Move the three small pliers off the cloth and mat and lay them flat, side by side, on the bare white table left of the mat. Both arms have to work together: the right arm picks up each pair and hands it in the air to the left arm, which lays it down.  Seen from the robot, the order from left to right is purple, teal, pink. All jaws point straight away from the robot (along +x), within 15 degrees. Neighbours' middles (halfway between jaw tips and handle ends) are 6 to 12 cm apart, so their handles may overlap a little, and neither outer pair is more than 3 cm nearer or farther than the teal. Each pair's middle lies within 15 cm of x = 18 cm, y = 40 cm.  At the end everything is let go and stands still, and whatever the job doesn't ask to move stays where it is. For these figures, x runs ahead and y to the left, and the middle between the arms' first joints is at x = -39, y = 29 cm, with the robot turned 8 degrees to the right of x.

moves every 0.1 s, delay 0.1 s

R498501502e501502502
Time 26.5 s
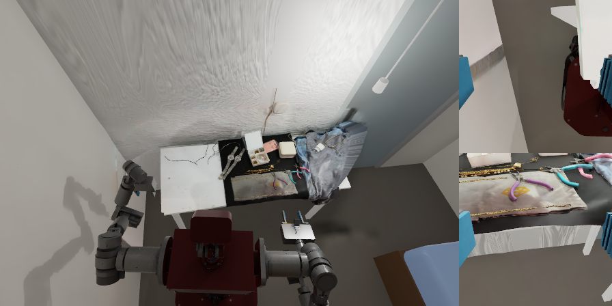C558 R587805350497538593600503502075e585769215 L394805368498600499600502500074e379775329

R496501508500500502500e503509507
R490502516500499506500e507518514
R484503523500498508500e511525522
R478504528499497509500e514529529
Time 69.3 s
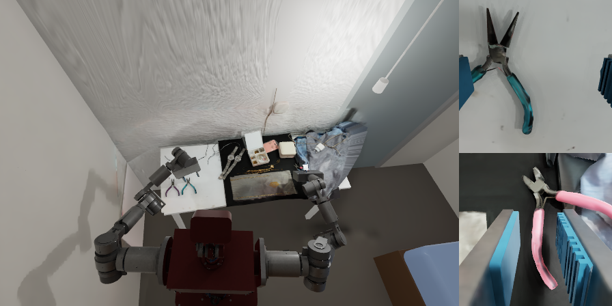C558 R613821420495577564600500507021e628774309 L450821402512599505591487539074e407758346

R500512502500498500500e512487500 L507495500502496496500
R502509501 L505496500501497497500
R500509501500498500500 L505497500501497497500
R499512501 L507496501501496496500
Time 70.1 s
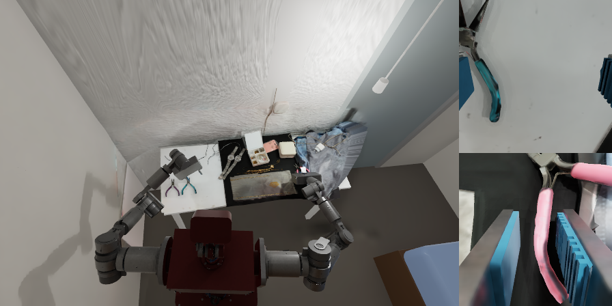C558 R611829421492577563599500512021e632768310 L456817403522597512584475548074e404762344

R500503500 L509494501502494495500e493503498
R500501500500500500479e507489502 L509494501502494495500
R500500500500500500479e509486503 L510495500502495495500
R502500500500500500492 L509494500502495495500
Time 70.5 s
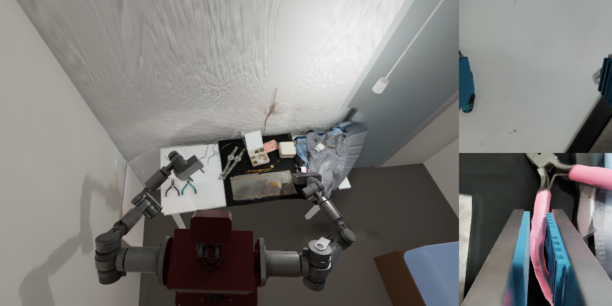C558 R612829422493577564599500512009e633767310 L459815403528595516578468554074e403764343

R500500500500500500492 L509494501501495495500
R500496500500500500492 L509495501502495495500
R500491500e508487502 L509494500502495494500
R494478497e510484501 L522486501501494494500
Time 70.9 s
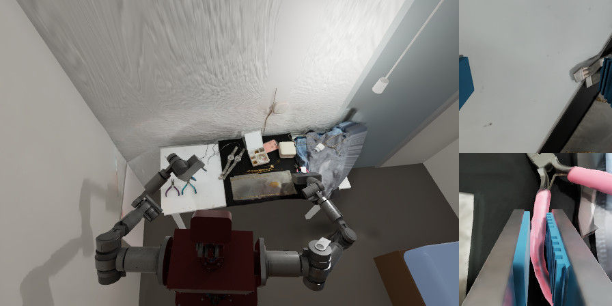C558 R612829421492577563599500512009e635765311 L463812404534592521570460559074e403767341

R490467494 L536477503502494495500
R487465492 L541474503502495495500
R485466491 L540473503502495495500
R482466490 L540473503502495495500e516483508
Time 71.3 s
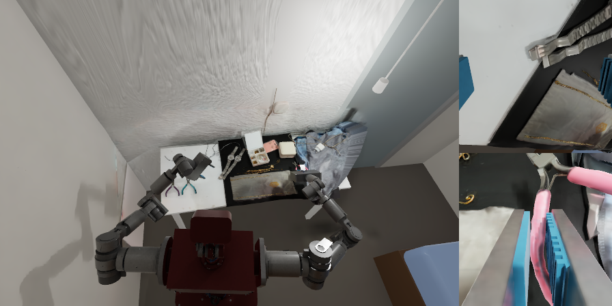C558 R605814418492577563599500512009e638760311 L479801405539588527559453565074e411764342

R480466489 L540473503502495495500e514480509
R489482493 L522485502502498497500
R498497499e499502500 L505497500
Re499503500
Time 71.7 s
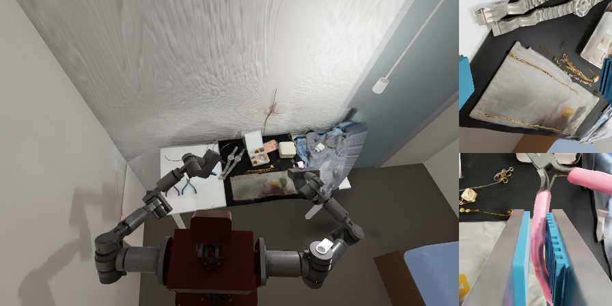C558 R601805415493577563599500512009e638758312 L490794406543585531555448566074e416759344

hold
hold
hold
hold
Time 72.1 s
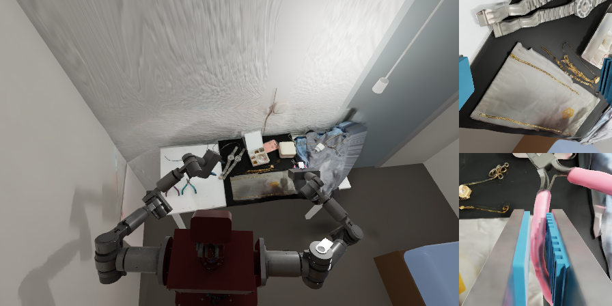C558 R601805415492577563599500512009e638758312 L490794406543585531555448566074e416759344

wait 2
R496501500e498501502
R486505501499499500492e493504508
R472510502497498500492e485507515
R458513503496497500492e477510522
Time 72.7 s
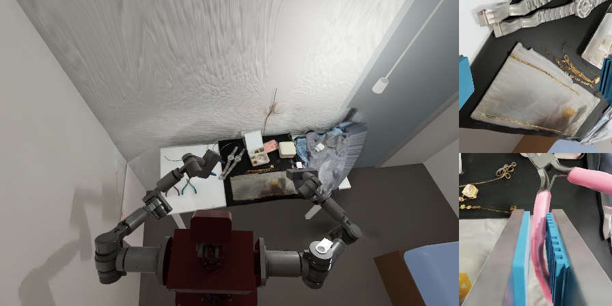C558 R594807415491578562599501513009e634760316 L490794406543585531555448566074e416759344

R445514503496496499492e469512526
R435514501496496499492e462512528
R427511497497495499492e455512528
R422508493497494498492e449511527
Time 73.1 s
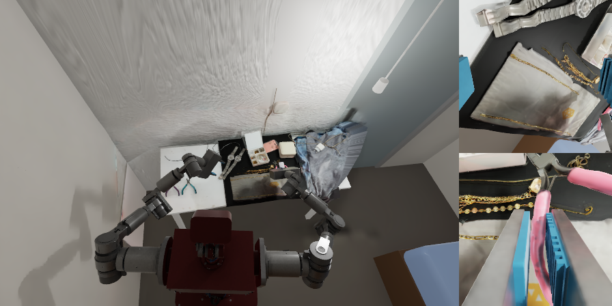C558 R571812416489582557598500518009e621764326 L490794406543585531555448566074e416759344

R419504490498494497492e443508525
R418499486499495496492e440505521
R419494482500495497492e439502516
R424489479502495497492e442500510
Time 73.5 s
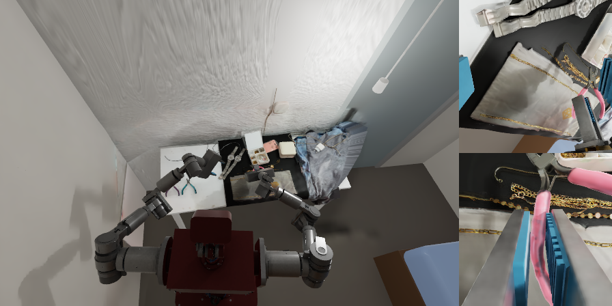C558 R537814411489584554597496526009e597767335 L490794406543585531555448566074e416759344

R430486477503495497492e444498505
R437484476503495498492e449497501
R447483477503497498492e455495498
R457485480503498498492e463495497
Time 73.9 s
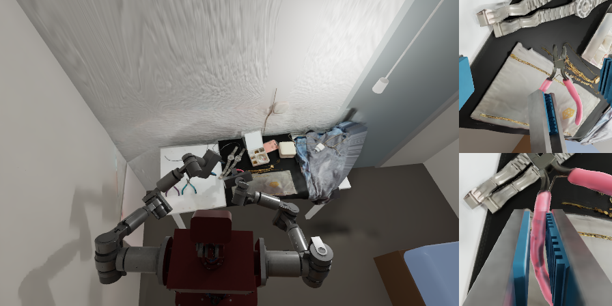C558 R506806400489582557594491532009e573767337 L490794406543585531555448566074e416759344

R469488484503498499492e474496497
R483492490e486498498
R494497497e495500499
hold
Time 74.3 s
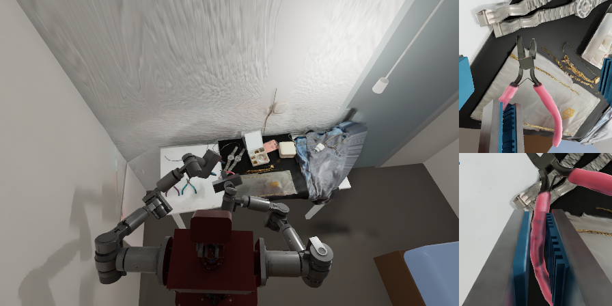C558 R498803396489580559594489533009e564765337 L490794406543585531555448566074e416759344

hold
hold
hold
L502504500500501501460
L504508500500501501460
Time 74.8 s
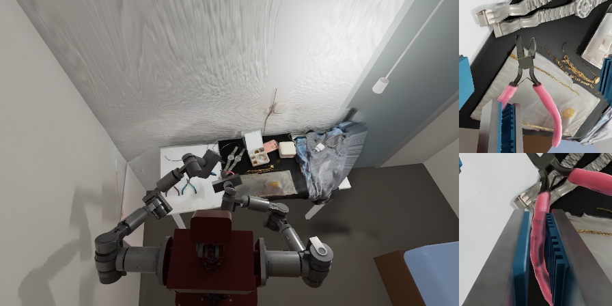C558 R498803396489580559594489533009e564765336 L490795406542585531555448566062e416759344

L504508499501501500484
L504507499e492496504
L504507500500501501500e491492506
L502506502
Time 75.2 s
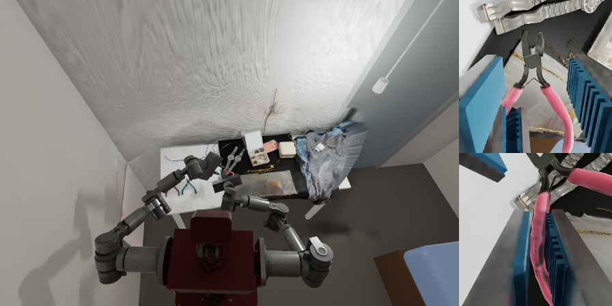C558 R498803396489580559594489533009e564765336 L492799406542585531556449565036e415759344

L502505501
L502505501501501501500
L502505501
L502502501e497495503
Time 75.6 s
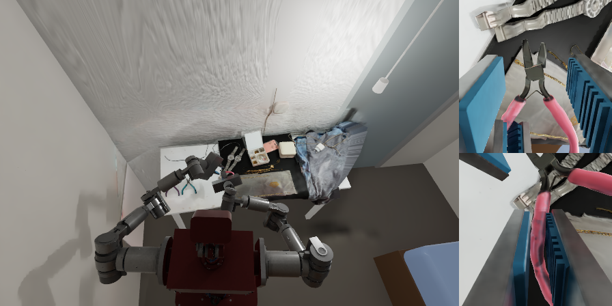C558 R498803396489580559594489533009e564765336 L492800406541586531557449564036e415758345

L502502501e496495503
L502502501
L501503501
L501503501
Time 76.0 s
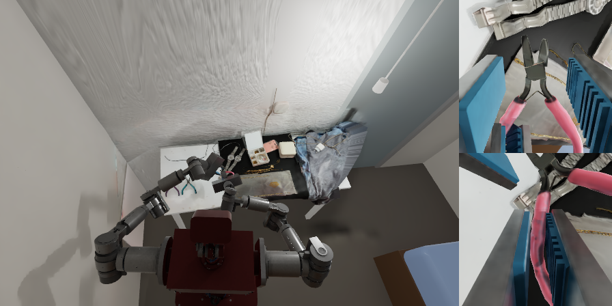C558 R498803396489580559594489533009e564765336 L493802406542586531558449564036e414758345

L502502501
L502502501
L501502501
L501502501
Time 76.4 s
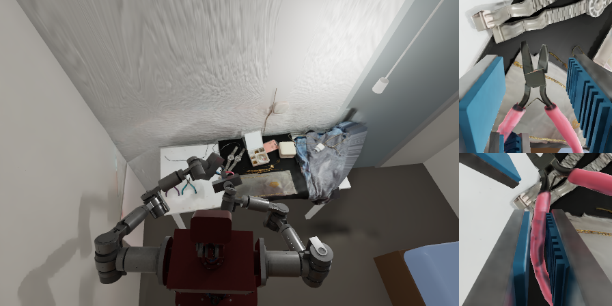C558 R498803396489580559594489533009e564765336 L493803407541586531557449564036e415758345

hold
L501501500
L501502501
L501502501
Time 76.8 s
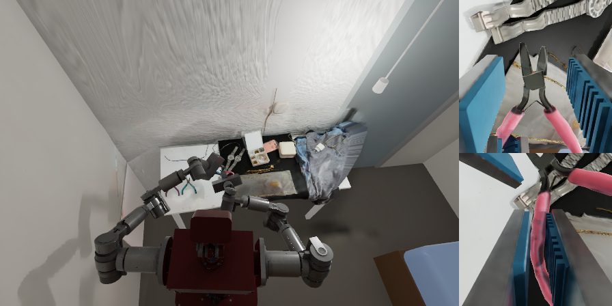C558 R498803396489580559594489533009e564765336 L494804408541586531557449564036e415758345

L501501500
L501502500500501500490
L501502501500501500490
L502501501
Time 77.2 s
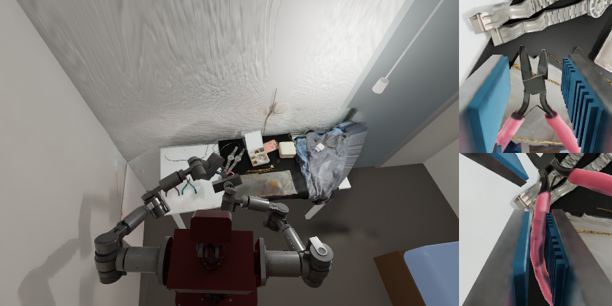C558 R498803396489580559594489533009e564765336 L494804408541586531558449563028e415758345

hold
L500500500500500500473
L500500500500500500473
L500500500500499500486
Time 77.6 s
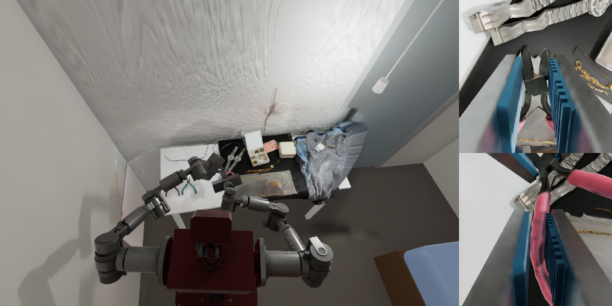C558 R498803396489580559594489533009e564765336 L494805408541586531558449563015e416758345

L500500500500499500487
L500500500500500500487
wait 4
R501500500500500500514
R500500500500500500511
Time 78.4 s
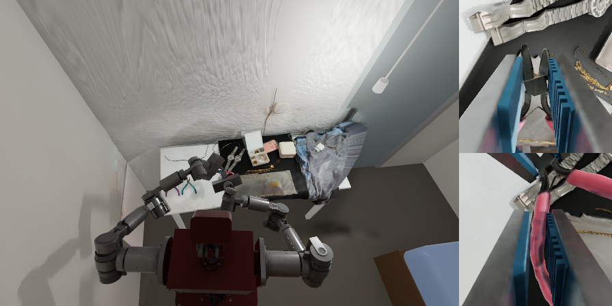C558 R498803396489580559594489533017e564765336 L494805408541586531558449564014e416758345

hold
hold
hold
hold
R505490493500500500540
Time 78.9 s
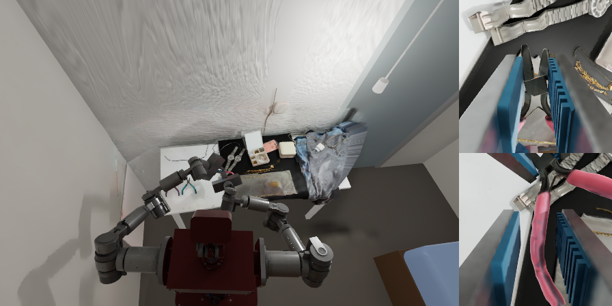C558 R498803396489580559594489533020e564765337 L494805408541586531558449564014e416758345

R509479485500500500540
R512473481500500500530
R514469478500500500514
R509482488
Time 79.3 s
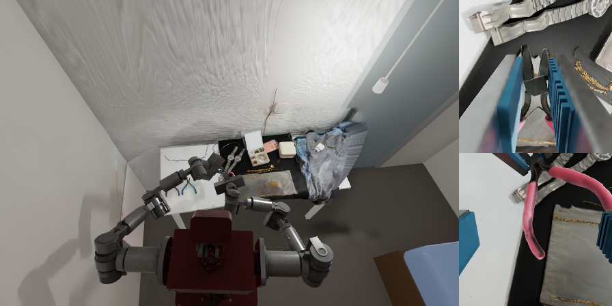C558 R502792388489580559594488533073e565764337 L494805408541586531558449564014e416758345

R502496498e498504497
Re498504497
hold
hold
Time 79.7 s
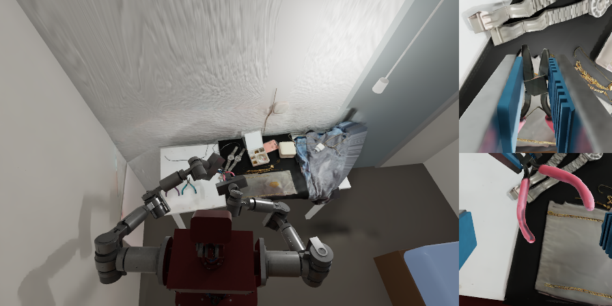C558 R503791387489580559594489533073e565764337 L494805408541586531558449564014e416758345

hold
L499503500500501501490e501499500
L495509500500505505490e503496501
L489516499501510511490e505492503
L484520498502513515490e507489503
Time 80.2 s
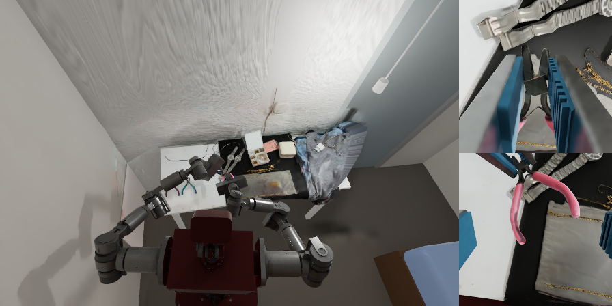C558 R503791387489580559594489533073e565764337 L492809408536589529567454558014e417756345

L478522498501516518490e509487503
L472522499500518520490e511485503
L470519500500518520490e510485503
L468515500499517519490e509485503
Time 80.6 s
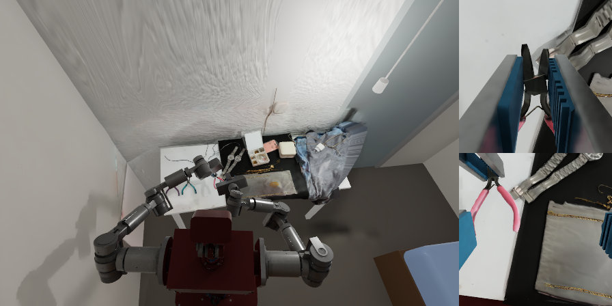C558 R503791387489580559594489533073e565764337 L482818407518596523588474539014e421751346

L467512500498516517490e508487502
L471507501498513514490e507489501
L477503501498509511490e506491501
L487501500499505506490e503494501
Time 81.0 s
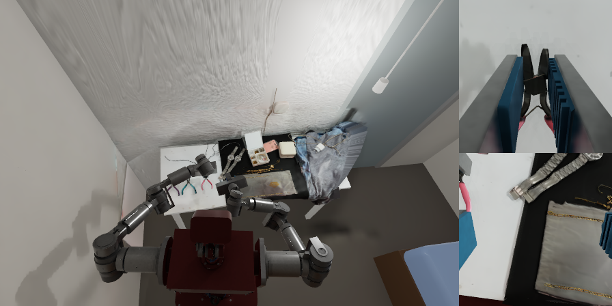C558 R503791387489580559594489533073e565764337 L467823407498598518599499516014e424745347

L495500500e499499501
hold
hold
hold
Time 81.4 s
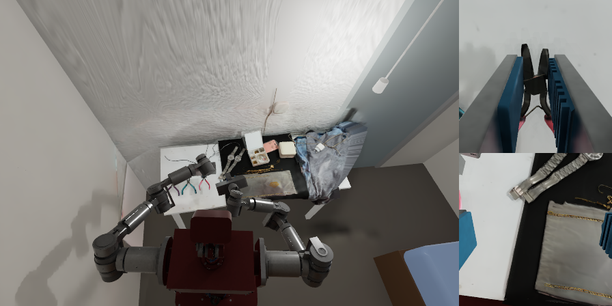C558 R503791387489580559594489533073e565764337 L467823407496598518599501515014e425745347

hold
L501506500
L501512500
L500514500
L500514500e508512493
L500512500e509512493
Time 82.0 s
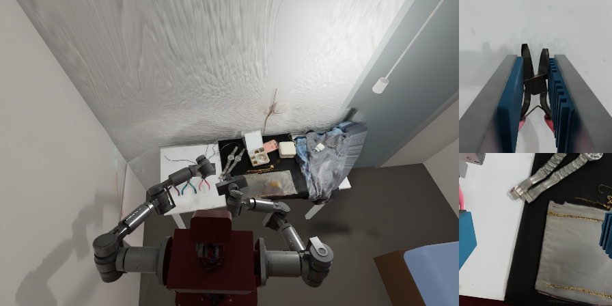C558 R503791387489580559594489533073e565764337 L466827408496598519599501515014e426746346

L501509499
L501506500
L500504500
L500502500
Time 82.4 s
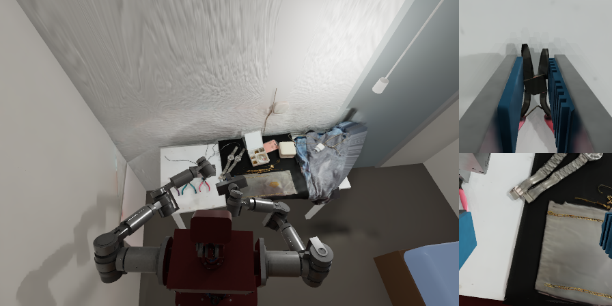C558 R503791387489580559594489533073e565764337 L466830408496598518599501515014e428749345

L500501500500501500520
L500500500500501501520
L500500500500500501508
hold
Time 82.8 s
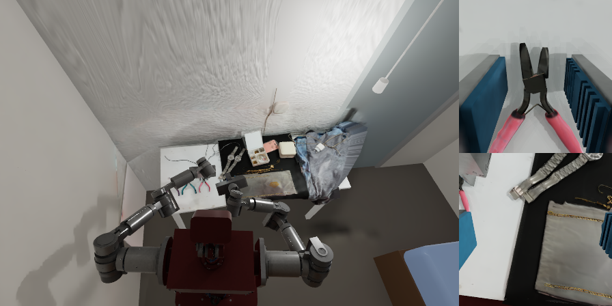C558 R503791387489580559594489533073e565764337 L466831407496598518599502514033e429749345

hold
hold
L500493500500500500540
L500485500500500500540
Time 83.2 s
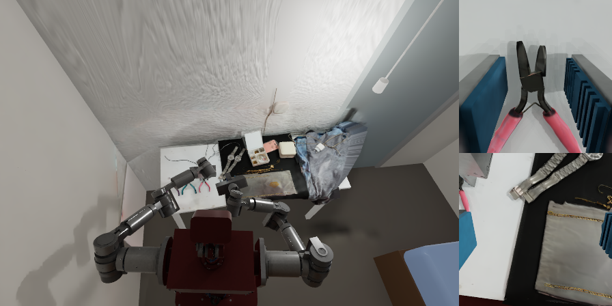C558 R503791387489580559594489533073e565764337 L467831407496598518599502514045e429748345

L499473500500500500517
L500463500e495493504
L500460501e498490504
L500460501
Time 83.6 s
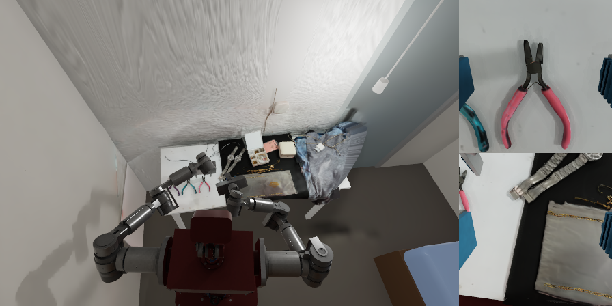C558 R503791387489580559594489533073e565764337 L466816407495598518599502514074e427745346

L500477500
L500495500
hold
hold
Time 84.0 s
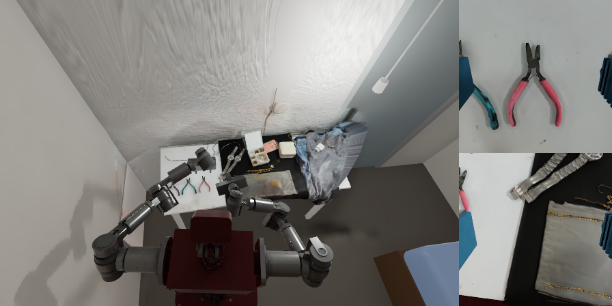C558 R503791387489580559594489533073e565764337 L467809408496598518599501514074e427742347

hold
hold
hold
hold
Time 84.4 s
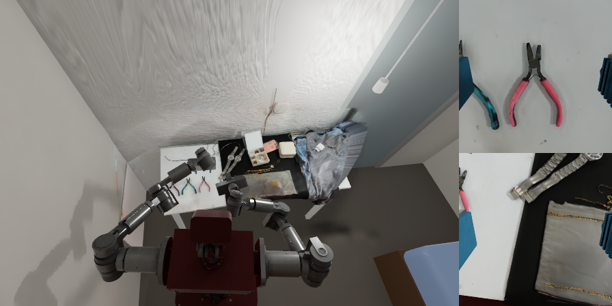C558 R503791387489580559594489533073e565764337 L467809407496598518599502514074e427742347

hold
hold
hold
hold
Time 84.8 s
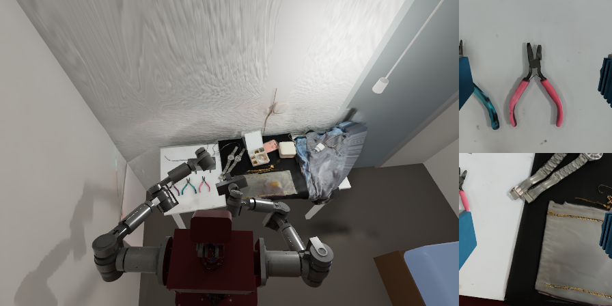C558 R503791387489580559594489533073e565764337 L467809407496598518599502514074e427742347

hold
hold
hold
hold
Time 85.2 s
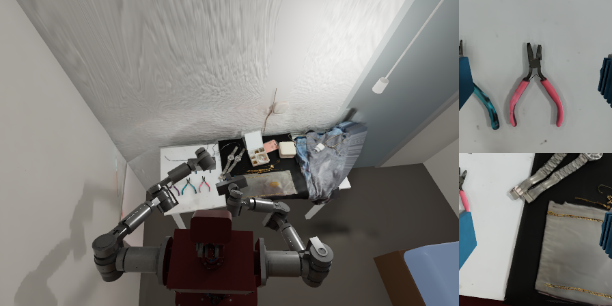C558 R503791387489580559594489533073e565764337 L467809407496598518599502514074e427742347

done
